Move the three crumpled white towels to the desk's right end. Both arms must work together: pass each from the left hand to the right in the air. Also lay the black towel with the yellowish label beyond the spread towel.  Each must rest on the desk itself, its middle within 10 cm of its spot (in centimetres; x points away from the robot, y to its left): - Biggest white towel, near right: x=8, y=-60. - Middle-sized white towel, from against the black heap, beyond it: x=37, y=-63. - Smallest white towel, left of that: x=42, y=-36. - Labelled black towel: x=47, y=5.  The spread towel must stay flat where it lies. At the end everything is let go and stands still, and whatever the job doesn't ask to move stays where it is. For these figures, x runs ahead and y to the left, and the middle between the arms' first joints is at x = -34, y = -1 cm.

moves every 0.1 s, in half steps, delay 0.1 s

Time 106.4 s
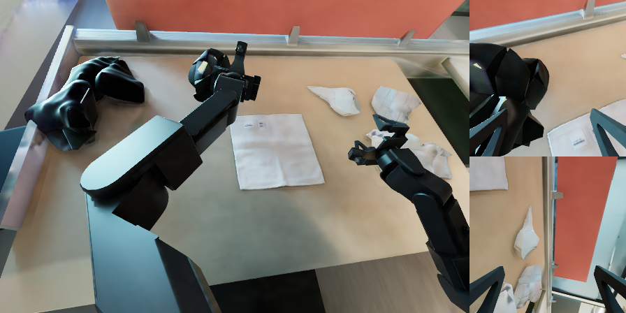C562 R614618339490526596497403526099e665623235 L514615376518556581598501478099e461577277

L455472449500506498500
L455466451500508498500
L455466453500506498500
L453466453500504498500
L455468451500506498500
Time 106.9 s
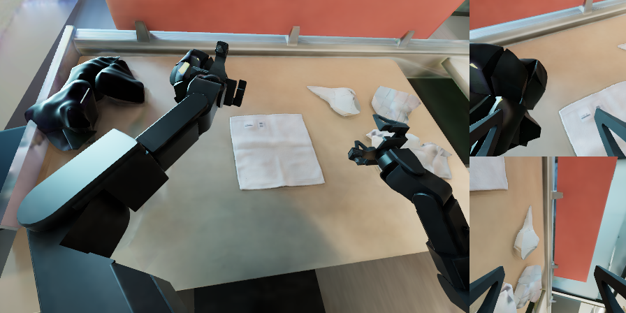C562 R614618339490526596497403526099e665623235 L502609365521557579597501474099e447575265

L453470451500506500500
L455472453500506500500
L464474460
L471478469500504498500e472500461
L488488479e485506474
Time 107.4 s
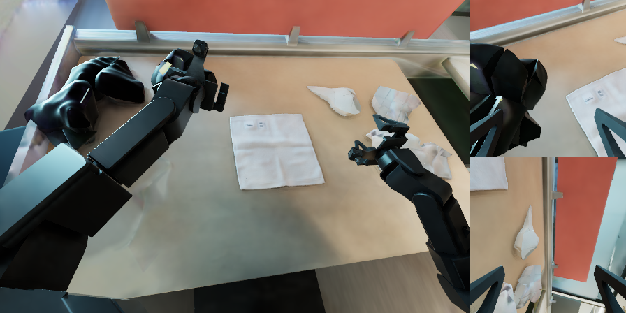C562 R614618339490526596497403526099e665623235 L493604356524558578595501469099e438571255

L488490483
L486490482
L480490482
L482494482
L490496483498502498500
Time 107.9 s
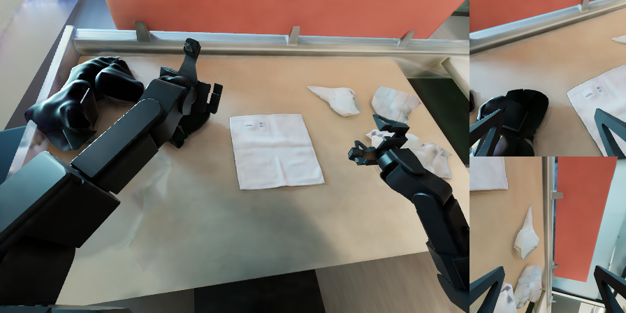C562 R614618339490526596497403526099e665623235 L489602353524557578595501470099e435570251

L490496483
L486494484500502500500
L486494484
L491498489
L497500492
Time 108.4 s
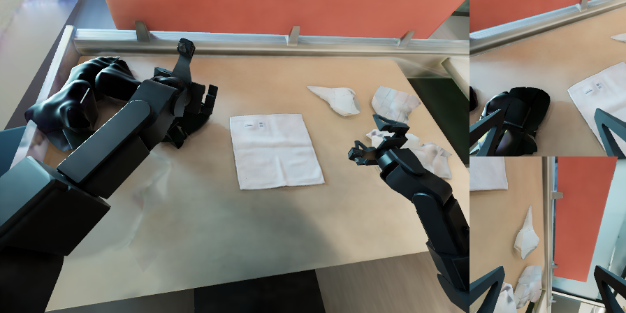C562 R614618339490526596497403526099e665623235 L487601351525558578595501468099e433569249

L501500492
L501500494
L499502494
L499502494
L499502494
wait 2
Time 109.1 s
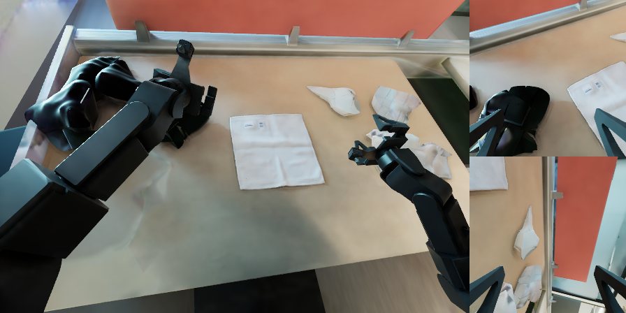C562 R614618339490526596497403526099e665623235 L487601350526558578595501468099e433569248

hold
hold
L489508495494494503487
L479516488489488507487
L470520481487482511471
L469528474484480514478
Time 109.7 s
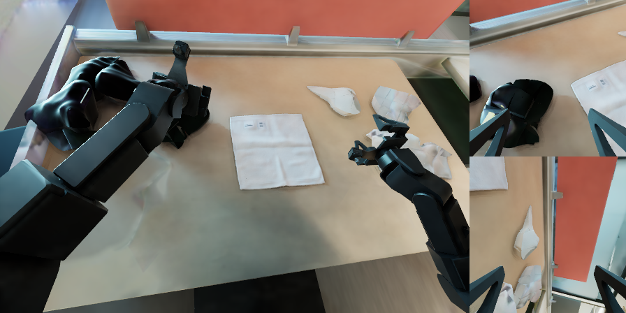C562 R614618339490526596497403526099e665623235 L482604348517564575597502477075e433569248

L469532474482480516476
L470534477482478516489
L485518488491488511494
L495514491491492507500
L489516493489486511500
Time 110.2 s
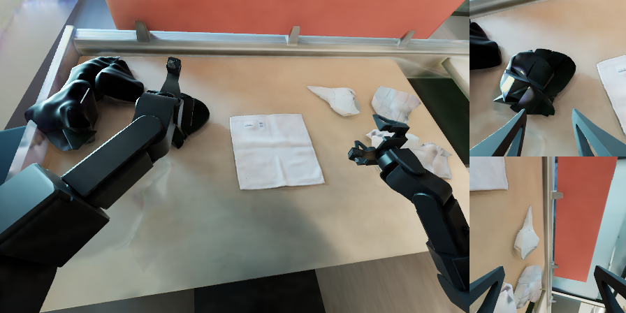C562 R614618339490526596497403526099e665623235 L474612342497575566599510494050e433569248

L490516495491488511500
L506502505497496506500
L509500509500498504500
L507502507498496504500
L505504507497494506500
